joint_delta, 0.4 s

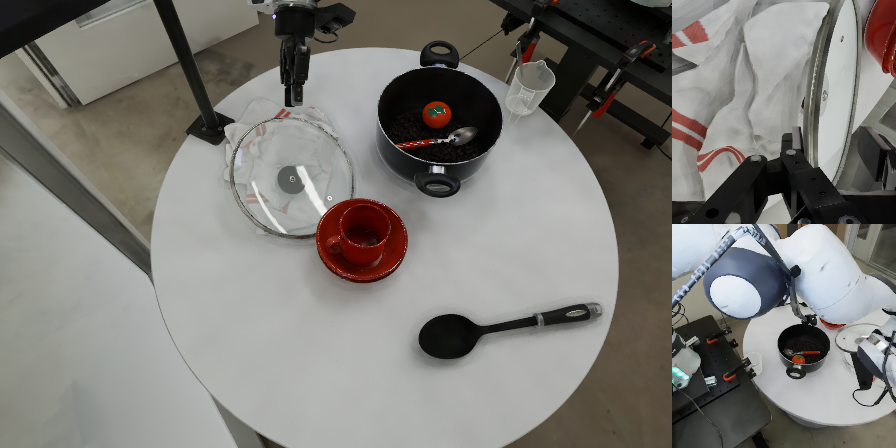R joints -39 69 1 -71 66 124 -62, 672 -318 115, 56 54 -63, 14 68 72, 45. Camera 1010 170 758, -30 -33 -90, -73 68 -1

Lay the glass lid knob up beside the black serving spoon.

R526572505584501525526501
